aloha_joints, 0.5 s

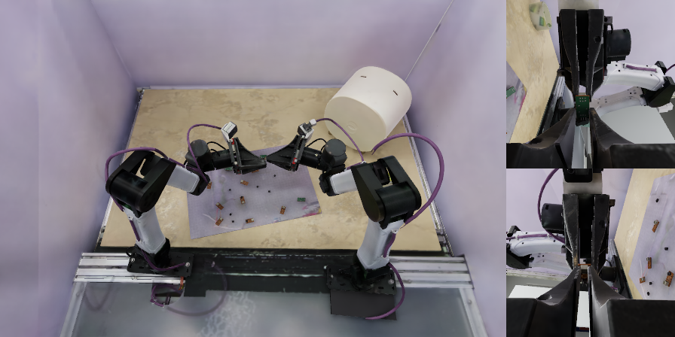R joints 21 109 40 72 -55 85, 313 -17 175, 25 97 4, 13 0 -99, 7. L joints -23 105 35 74 50 -85, 294 10 173, 28 -96 4, -13 0 99, 13. Camera -139 -23 915, 48 7 -87, 8 -100 -3
[-0.409, 1.839, 0.615, 1.292, 0.873, -1.483, 0.15, 0.359, 1.895, 0.705, 1.262, -0.964, 1.492, 0.08]

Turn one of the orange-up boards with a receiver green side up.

[-0.409, 1.839, 0.617, 1.292, 0.873, -1.483, 0.00, 0.355, 1.897, 0.703, 1.264, -0.967, 1.492, 0.32]
